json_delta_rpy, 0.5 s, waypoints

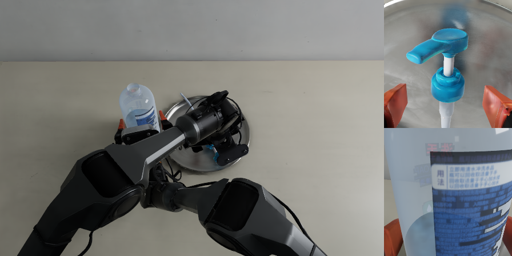R 437 130 79, 96 26 -9, 26 -97 2, 99. L 405 -57 45, 29 1 -96, -44 89 -13, 79. Camera -1 -12 727, 54 1 -84, 2 -100 0

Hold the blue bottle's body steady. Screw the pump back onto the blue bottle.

{"right": {"position": {"x": -1.2, "y": 1.0, "z": -4.6}, "rotation": {"roll": -0.4, "pitch": 0.9, "yaw": 0.3}, "grip": 1.00}, "left": {"position": {"x": -7.3, "y": 0.4, "z": 23.0}, "rotation": {"roll": 0.2, "pitch": 0.3, "yaw": -0.5}}}
